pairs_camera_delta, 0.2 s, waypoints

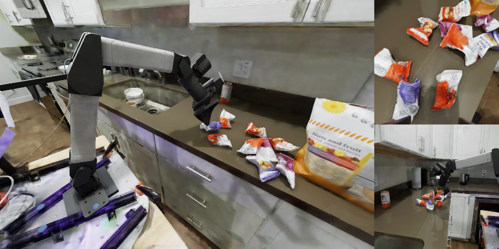R 79 -26 587, 65 65 40, -8 58 -81, 73. Camera 418, 1 -82 -57

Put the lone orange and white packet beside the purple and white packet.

position x=+14 y=+34 z=+6 rotation rx=-1.6 ry=+7.5 rz=+8.2
